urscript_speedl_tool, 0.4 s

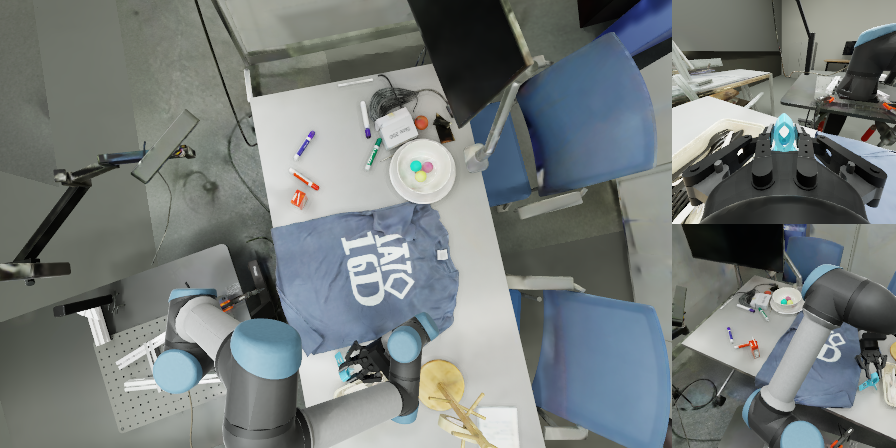R 35 966 -385, -75 34 -57, -61 -1 79, 31. Camera 1084, 0 100 7, 100 0 0

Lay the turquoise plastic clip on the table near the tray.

speedl(in_tool([0.008, 0.000, 0.004, 0.01, -0.10, -0.04]), a=5)
rq_move(255)
